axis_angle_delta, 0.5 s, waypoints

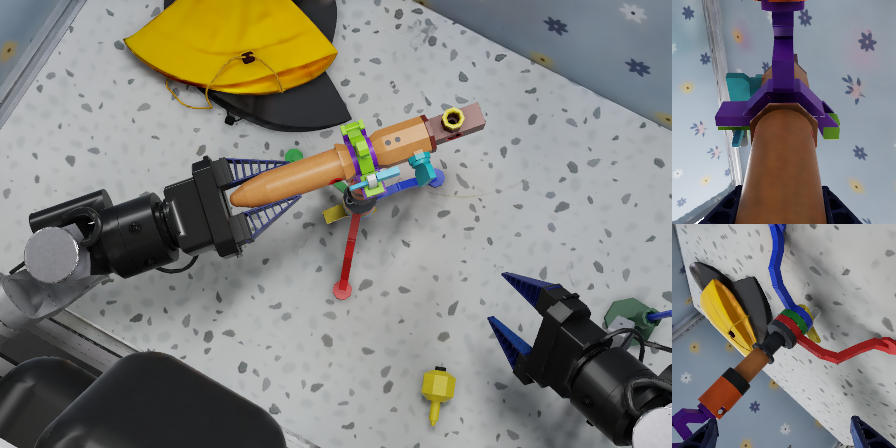R 388 -234 218, 33 72 -61, -73 -22 -65, 68. L 373 65 306, 74 -67 6, 67 74 1, 40. Camera 191 -101 1317, 16 9 -98, 48 -87 0

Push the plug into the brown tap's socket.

right position: -0.2 -5.3 -4.6; rotation: -0.73 0.62 -0.29 14.4; gripper: 6.8
left position: 0.0 0.0 0.0; rotation: -0.64 0.29 0.72 0.1; gripper: 0.0
